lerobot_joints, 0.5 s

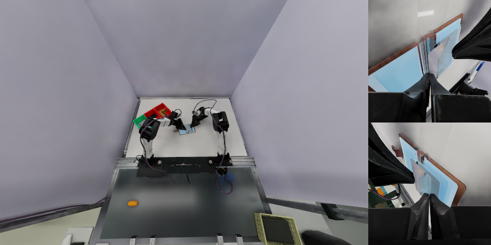R joints 14 133 93 -48 -54 3, 350 -69 26, -19 79 -58, 13 -56 -82, 0. L joints -29 117 66 -7 34 -50, 323 -3 24, 13 -71 -70, 13 -68 72, 2. Camera -162 13 954, 51 -1 -86, -1 -100 0
{"right_j1.pos": 14.2, "right_j2.pos": 133.4, "right_j3.pos": 93.1, "right_j4.pos": -47.5, "right_j5.pos": -54.3, "right_j6.pos": 2.7, "right_grip.pos": 0, "left_j1.pos": -29.0, "left_j2.pos": 116.6, "left_j3.pos": 66.0, "left_j4.pos": -6.6, "left_j5.pos": 34.0, "left_j6.pos": -49.7, "left_grip.pos": 2}

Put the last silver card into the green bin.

{"right_j1.pos": 14.4, "right_j2.pos": 134.9, "right_j3.pos": 91.4, "right_j4.pos": -45.8, "right_j5.pos": -49.6, "right_j6.pos": 1.9, "right_grip.pos": 0, "left_j1.pos": -27.8, "left_j2.pos": 115.4, "left_j3.pos": 65.4, "left_j4.pos": -9.3, "left_j5.pos": 33.5, "left_j6.pos": -47.4, "left_grip.pos": 0}
